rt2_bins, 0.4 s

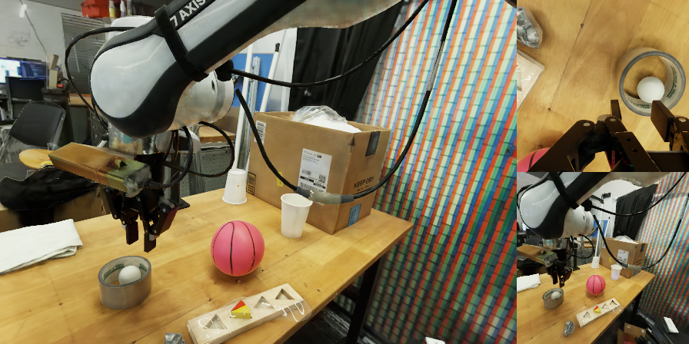R 565 196 124, 3 2 -100, 92 40 3, 32. Camera 139 362 404, 66 -69 -30, -69 -71 10

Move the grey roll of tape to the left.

0 134 133 124 127 130 117 155
